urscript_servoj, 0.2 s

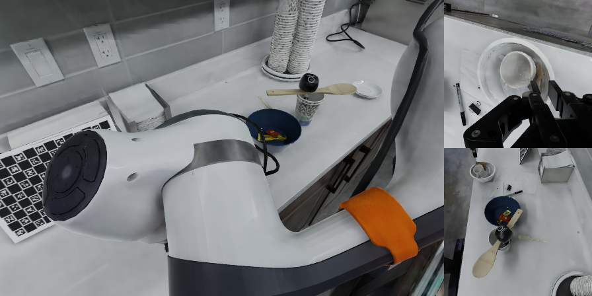R joints 51 40 7 -73 -22 95 50, 439 502 112, 9 -39 -92, -21 89 -40, 20. Camera 256 618 570, 53 -43 -73, -63 -78 1
servoj([0.8825, 0.7060, 0.1268, -1.2672, -0.3892, 1.6560, 0.8735])
rq_move(199)

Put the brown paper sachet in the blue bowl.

servoj([0.8763, 0.7128, 0.1184, -1.3012, -0.3857, 1.7055, 0.8859])
rq_move(197)
